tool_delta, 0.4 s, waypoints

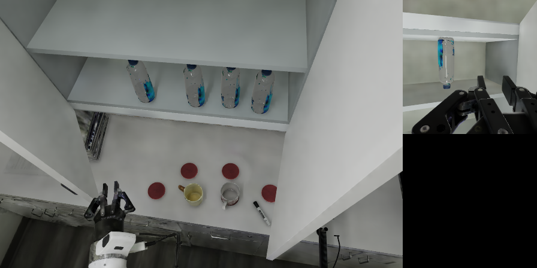R -318 770 272, -19 18 96, -98 1 -19, 29. Camera 1408, -6 87 50, 100 7 0

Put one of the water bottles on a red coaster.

R466416634480507502557
